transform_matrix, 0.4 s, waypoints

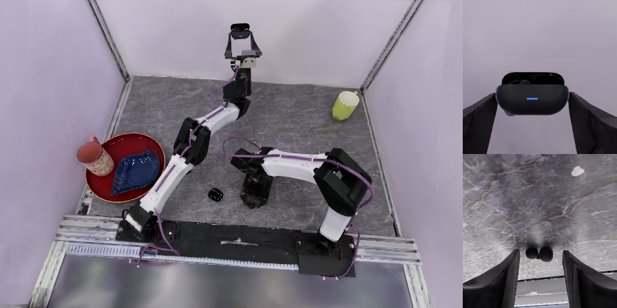R 131 -57 18, -1 -1 -100, -22 -97 1, 42. L 607 23 349, 65 10 75, 13 -99 2, 68. Camera -191 6 919, 50 3 -87, 7 -100 1
right matrix: 0.974 -0.224 -0.009 0.131 -0.224 -0.974 -0.009 -0.057 -0.007 0.011 -1.000 0.018; gripper: 0.042
left matrix: -0.748 0.133 0.650 0.607 -0.090 -0.991 0.100 0.023 0.657 0.016 0.754 0.349; gripper: 0.068

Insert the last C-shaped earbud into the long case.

right matrix: 0.990 0.139 0.033 0.130 0.137 -0.990 0.041 -0.055 0.038 -0.036 -0.999 0.048
left matrix: -0.744 0.137 0.654 0.607 -0.096 -0.991 0.099 0.023 0.662 0.011 0.750 0.349; gripper: 0.027
